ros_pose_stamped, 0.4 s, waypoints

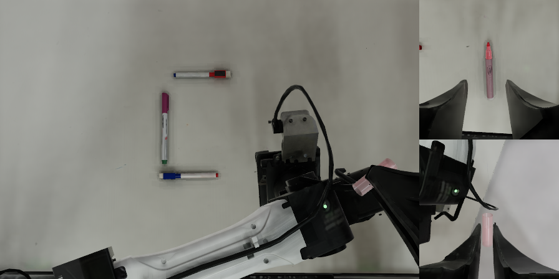R 183 -163 395, 31 82 -47, 40 33 85, 12. L 208 -134 76, 46 5 -88, 11 -99 0, 44. Camera 163 -14 736, 18 0 -98, 1 -100 0
right_pose: {position: {x: 0.1827, y: -0.1634, z: 0.3946}, orientation: {x: 0.263, y: 0.817, z: 0.513, w: 0.026}}
right_gripper: {position: 0.0117}
left_pose: {position: {x: 0.2075, y: -0.1338, z: 0.0759}, orientation: {x: -0.969, y: -0.053, z: -0.240, w: 0.012}}
left_gripper: {position: 0.0441}

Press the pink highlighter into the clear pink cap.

right_pose: {position: {x: 0.1812, y: -0.1630, z: 0.3949}, orientation: {x: 0.264, y: 0.815, z: 0.515, w: 0.026}}
right_gripper: {position: 0.0000}
left_pose: {position: {x: 0.2054, y: -0.1364, z: 0.0695}, orientation: {x: -0.970, y: -0.054, z: -0.238, w: 0.013}}
